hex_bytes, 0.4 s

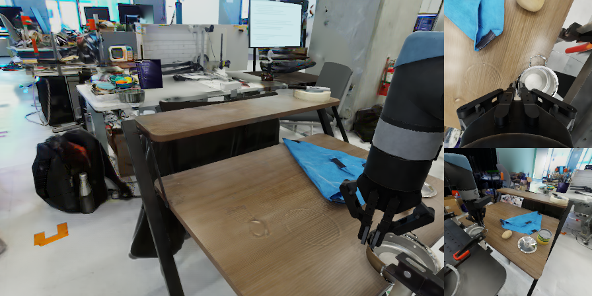R 257 303 334, 0 100 0, 79 0 -61, 8. Camera 340, 2 43 90, 100 -4 0

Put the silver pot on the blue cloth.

7FC8076B8800800800FFF
